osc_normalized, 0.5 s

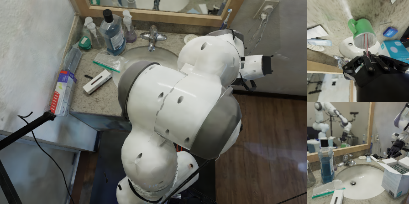R 459 -124 110, 21 59 -78, -94 33 0, 13. Camera 43 26 909, 33 1 -94, 8 -100 1

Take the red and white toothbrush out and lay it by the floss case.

[0.043, 0.065, 0.403, 0.023, 0.171, -0.312, 0.94]
